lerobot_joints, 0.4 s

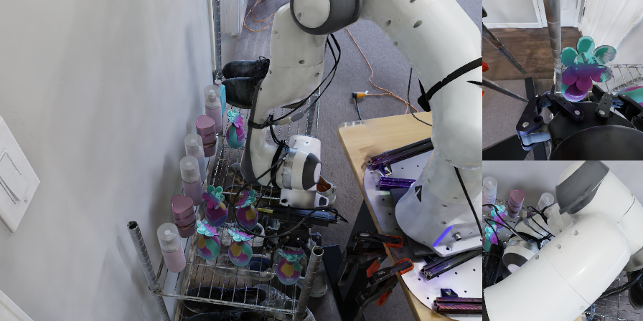R joints -52 62 19 -134 74 155 -12, 291 -9 -185, 17 69 -71, 97 -24 0, 87. Camera 448 477 856, -5 -64 -77, -100 8 -1
{"j1.pos": -51.9, "j2.pos": 62.3, "j3.pos": 18.8, "j4.pos": -133.6, "j5.pos": 73.5, "j6.pos": 155.0, "j7.pos": -12.1, "grip.pos": 100}

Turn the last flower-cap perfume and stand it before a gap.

{"j1.pos": -52.0, "j2.pos": 61.8, "j3.pos": 18.8, "j4.pos": -134.0, "j5.pos": 73.6, "j6.pos": 154.8, "j7.pos": -12.0, "grip.pos": 100}
